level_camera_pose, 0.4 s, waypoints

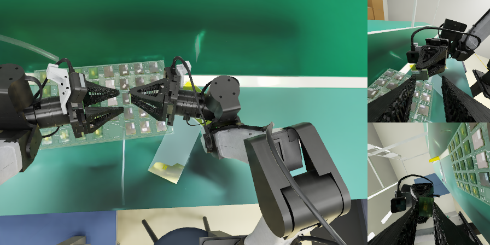R -31 584 214, -99 4 13, -1 95 -32, 24. L -70 565 193, 96 13 26, 28 -26 -92, 43. Camera 712, 12 96 26, 99 -12 0
R492646304401504513499595468024 L482641298596513526528474408043

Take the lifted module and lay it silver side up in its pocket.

R493640301400498510496598479013 L487639300596509525527481406044
